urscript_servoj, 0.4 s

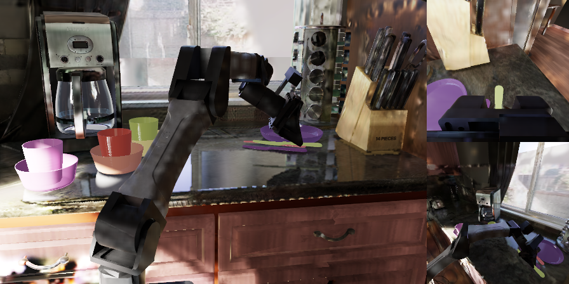R joints -32 145 140 -54 51 58, 429 -395 39, -14 -83 -54, -97 21 -8, 13. Camera -456 -73 298, 96 -11 -27, -12 -99 0
servoj([-0.5568, 2.5271, 2.4415, -0.9468, 0.8939, 1.0117])
rq_move(209)

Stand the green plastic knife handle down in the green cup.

servoj([-0.5555, 2.4397, 2.4460, -0.9521, 0.9253, 1.0148])
rq_move(230)
